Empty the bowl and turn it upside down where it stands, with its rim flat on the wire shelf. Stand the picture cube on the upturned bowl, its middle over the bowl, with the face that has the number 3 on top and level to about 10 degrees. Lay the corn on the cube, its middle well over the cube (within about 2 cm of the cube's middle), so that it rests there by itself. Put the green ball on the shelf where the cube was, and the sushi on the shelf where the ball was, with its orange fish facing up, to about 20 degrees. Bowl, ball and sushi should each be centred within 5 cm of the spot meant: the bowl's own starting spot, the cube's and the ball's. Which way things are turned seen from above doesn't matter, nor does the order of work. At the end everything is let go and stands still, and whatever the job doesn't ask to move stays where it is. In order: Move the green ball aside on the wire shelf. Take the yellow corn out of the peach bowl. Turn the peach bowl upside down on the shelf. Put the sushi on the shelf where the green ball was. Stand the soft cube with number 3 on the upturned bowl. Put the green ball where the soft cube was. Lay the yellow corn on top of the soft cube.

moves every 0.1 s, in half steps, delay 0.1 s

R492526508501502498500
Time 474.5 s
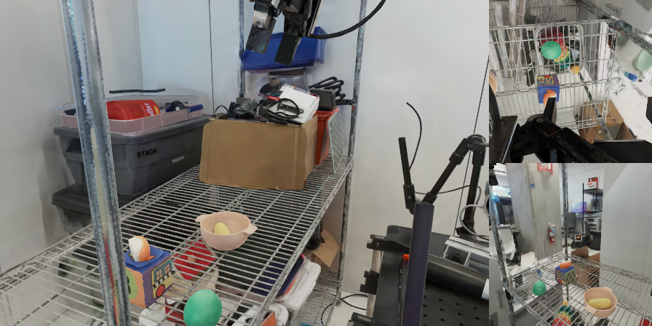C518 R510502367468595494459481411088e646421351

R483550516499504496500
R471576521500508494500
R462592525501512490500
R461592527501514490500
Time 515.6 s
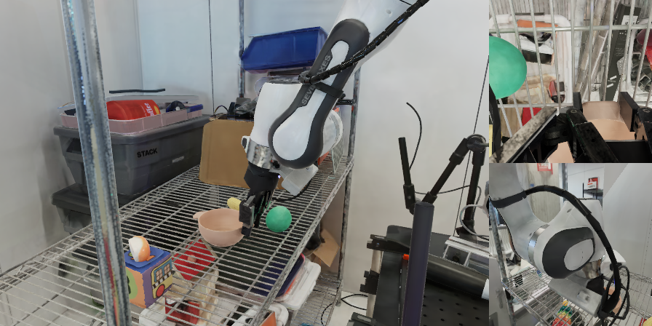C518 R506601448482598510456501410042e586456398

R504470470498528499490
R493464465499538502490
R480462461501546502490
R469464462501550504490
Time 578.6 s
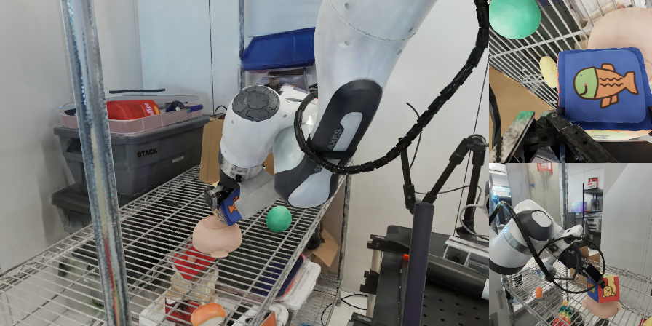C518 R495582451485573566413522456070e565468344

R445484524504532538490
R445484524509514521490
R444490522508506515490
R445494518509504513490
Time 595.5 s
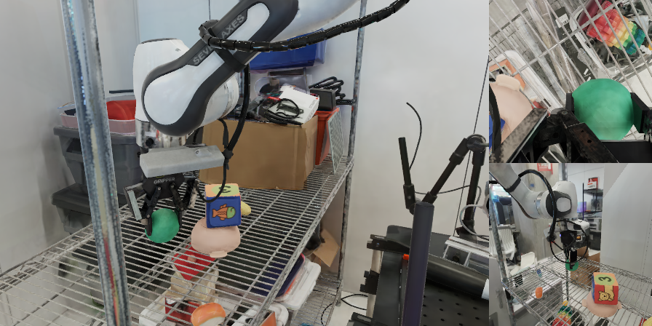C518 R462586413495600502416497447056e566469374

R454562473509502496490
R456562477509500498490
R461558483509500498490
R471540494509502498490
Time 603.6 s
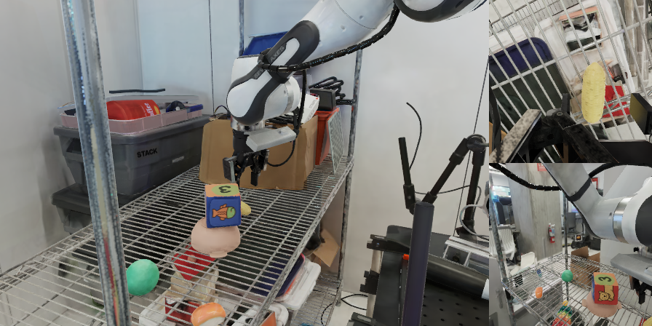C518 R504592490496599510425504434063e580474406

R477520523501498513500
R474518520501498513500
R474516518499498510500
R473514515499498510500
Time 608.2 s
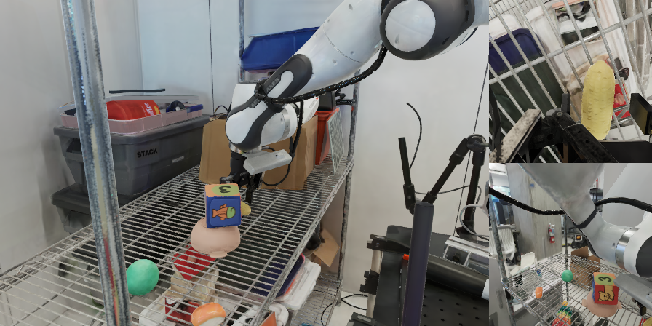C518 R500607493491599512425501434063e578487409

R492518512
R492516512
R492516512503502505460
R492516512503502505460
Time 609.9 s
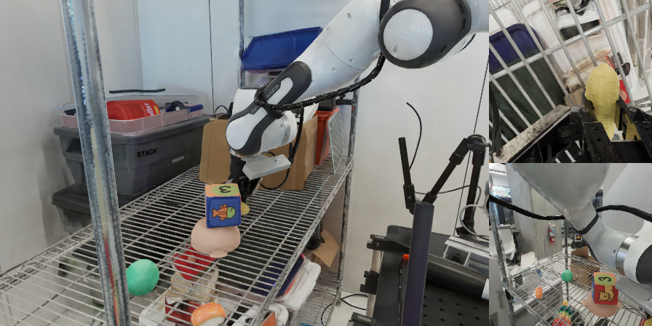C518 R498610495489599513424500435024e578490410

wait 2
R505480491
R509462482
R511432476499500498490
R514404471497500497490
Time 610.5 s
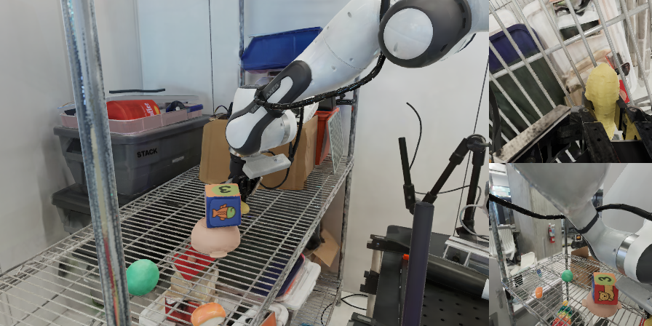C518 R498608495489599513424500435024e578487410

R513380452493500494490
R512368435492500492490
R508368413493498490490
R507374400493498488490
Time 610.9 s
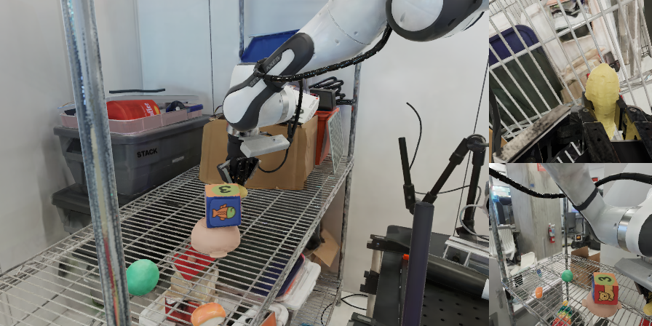C518 R496591490490599509424498435024e579477407

R508386390493500488490
R511396387494500486490
R512414391495500488490
R512430397497500489490
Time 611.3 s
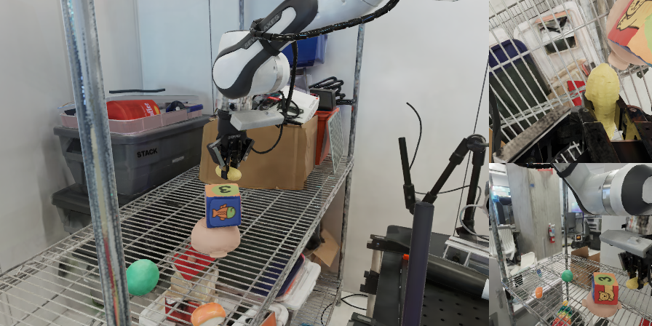C518 R492576475493600504425497434024e580465400

R513446408499500489490
R515464411499500489490
R513478416499500489490
R514488427498500491490
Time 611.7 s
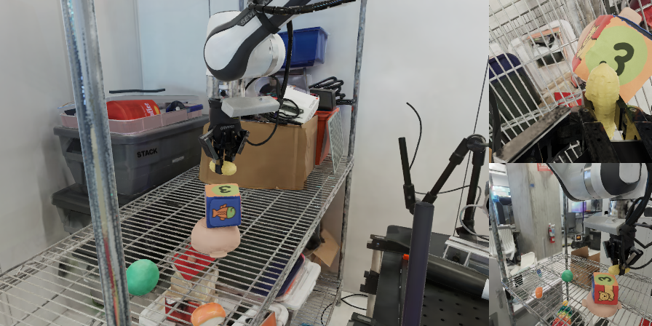C518 R490570462497600500425498434024e580459394

R509504446500502494490
R508514465
R506518477
R502520484
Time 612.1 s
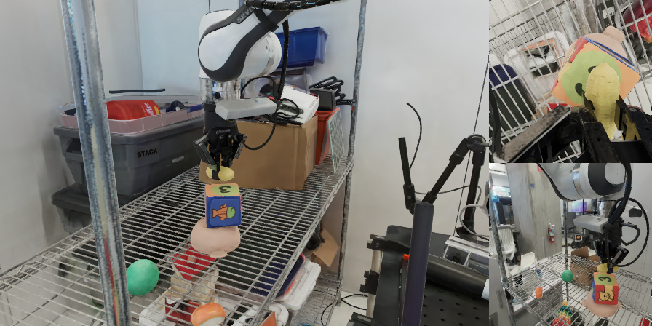C518 R489571455499600498424498435024e580458392

R499518489
R496520493
R493520496504500499490
R498520501
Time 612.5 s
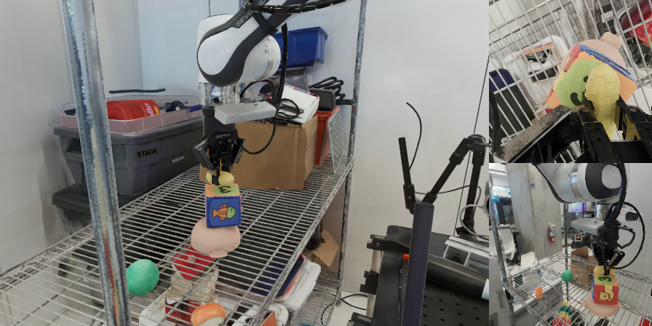C518 R489573453500600497424498435024e579458392

R500520506
R501514511506500500490
R499510510506500502490
R497506512508500502490
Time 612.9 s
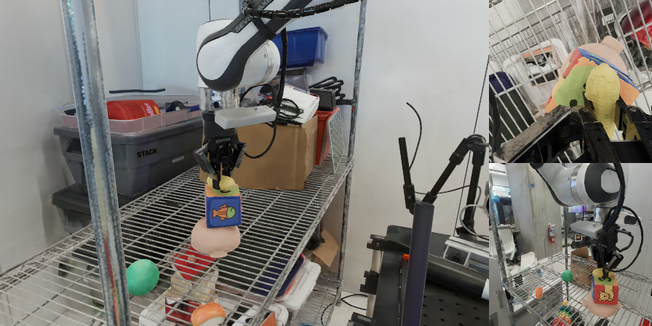C518 R490575452501600497424499435024e579459392

R497504512508500502490
R497504512508500502490
R497504512506500502537
R500504508506500500537
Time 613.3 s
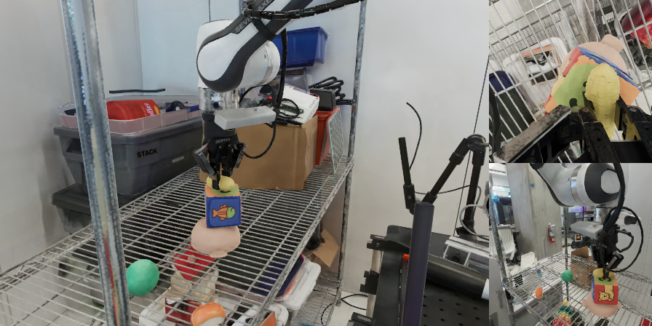C518 R489575453500600498424499435024e579459392

R502504507504500499537
R503502503504500499528
R504502501502500499519
R502500499500500500509
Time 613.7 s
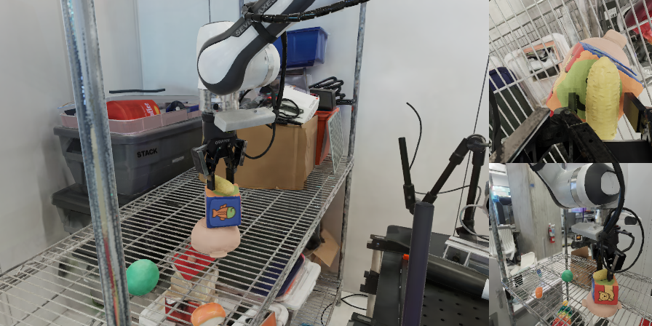C518 R489576454500600500424500435060e578459392

hold
hold
hold
hold
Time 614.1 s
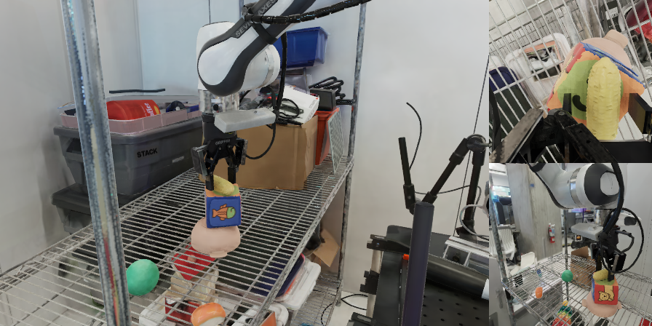C518 R489576454500600500424500435060e578459391

hold
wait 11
R501484498
R502470499
R507442496500498500529
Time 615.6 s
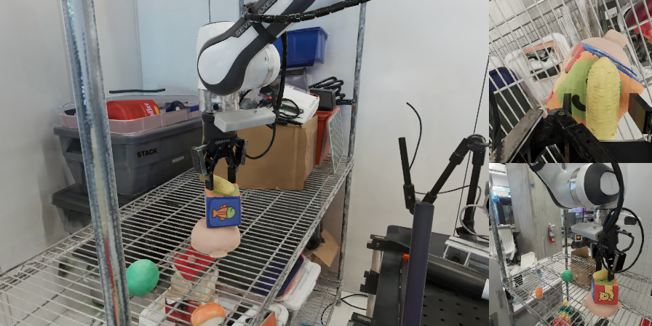C518 R489575454500600500424500435060e579458391

R512420493501498498529
R524402488499498498526
R533392484499498496517
R538406484499498496507
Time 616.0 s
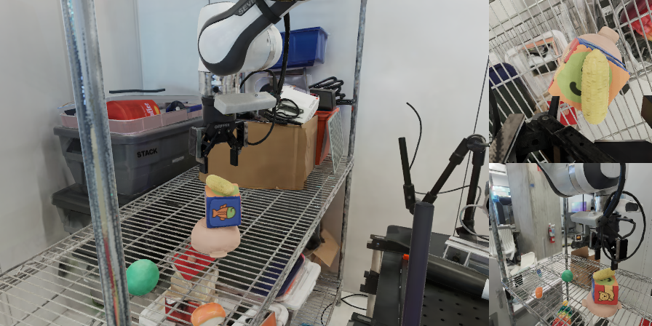C518 R489563454498600500424498435089e582453389

R540424484500498494500
R532456488500498494500
R525482492502498492500
R518498497502496492500
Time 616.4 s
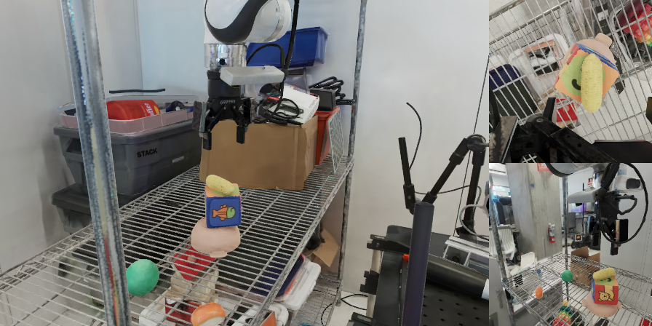C518 R492553452497600499423497436088e587447387

R513504499502496492500
R510502503504496495500
R507500504504496495500
R507500504504498495500
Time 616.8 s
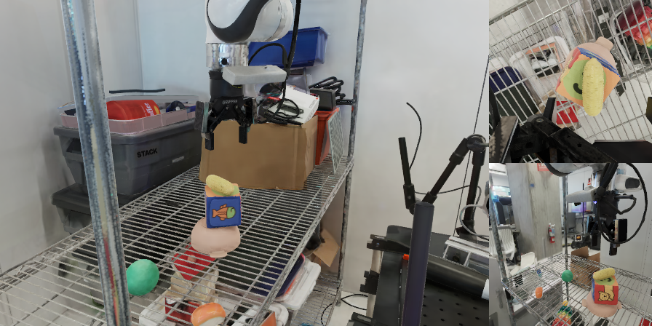C518 R493554451498600499424498435088e587446387

R505498504
hold
hold
hold
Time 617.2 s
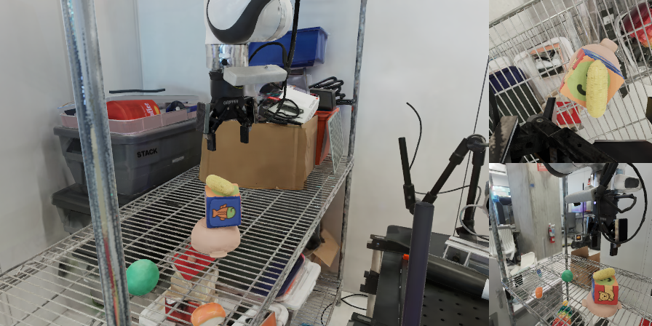C518 R494554451500600500424500434088e587446386

R498498501
R496498501
R496498501
hold
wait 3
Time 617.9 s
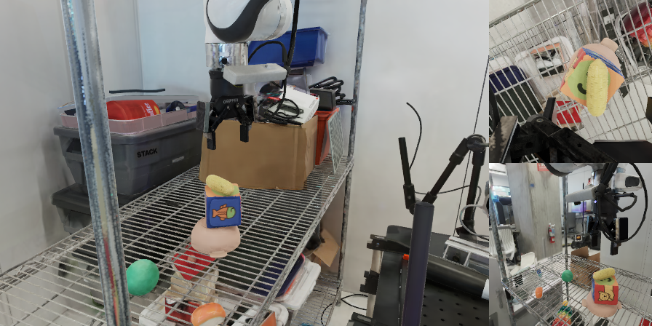C518 R494553452500600500424500435088e587446386

hold
hold
hold
hold
hold
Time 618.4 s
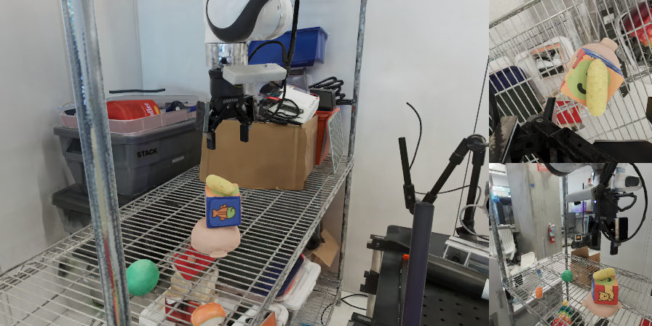C518 R494553452500600500424500435088e587446386

hold
hold
hold
hold
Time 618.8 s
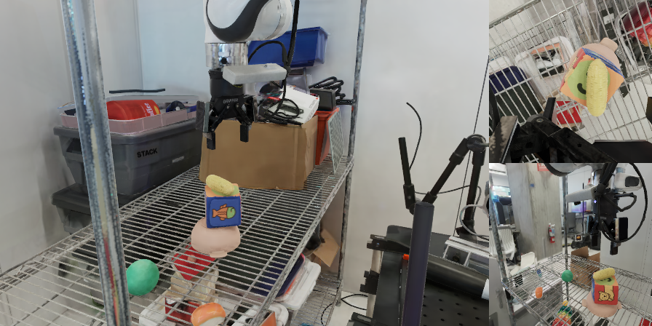C518 R494553452500600500424500435088e587446386

hold
hold
hold
hold
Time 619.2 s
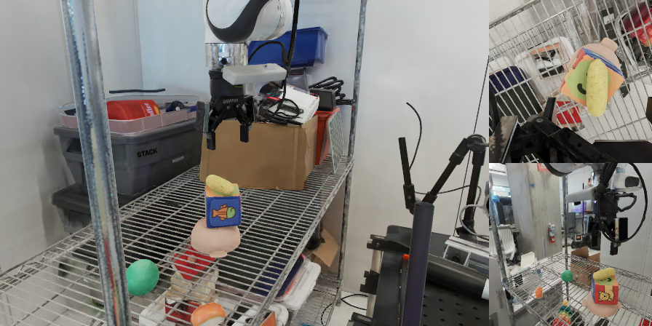C518 R494553451500600500424500435088e587446386

hold
hold
hold
hold
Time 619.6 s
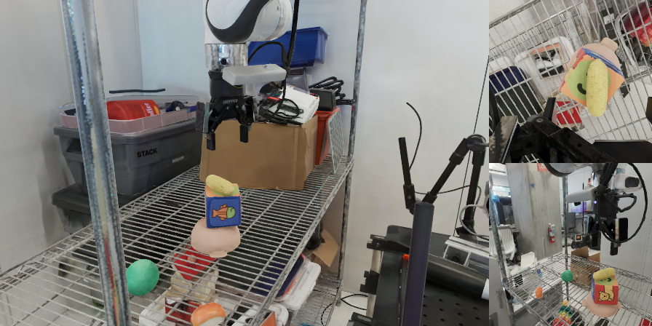C518 R494553452500600500424500435088e587446386

done
